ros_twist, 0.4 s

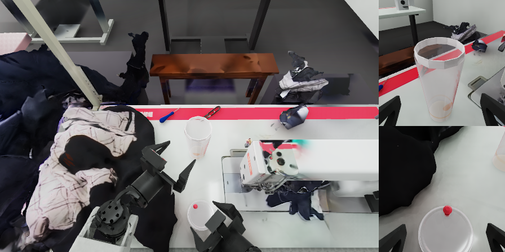R 341 13 63, 57 60 -56, 72 -69 1, 88. L 488 86 161, 78 -60 -19, -61 -80 0, 89. Camera 305 46 621, 51 3 -86, 3 -100 -2

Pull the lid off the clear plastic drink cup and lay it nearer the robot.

right_twist: {linear: {x: -0.008, y: -0.017, z: 0.029}, angular: {x: 0.00, y: 0.00, z: -0.01}}
right_gripper: {position: 0.090}
left_twist: {linear: {x: 0.000, y: 0.000, z: 0.000}, angular: {x: -0.01, y: -0.02, z: -0.01}}
left_gripper: {position: 0.090}
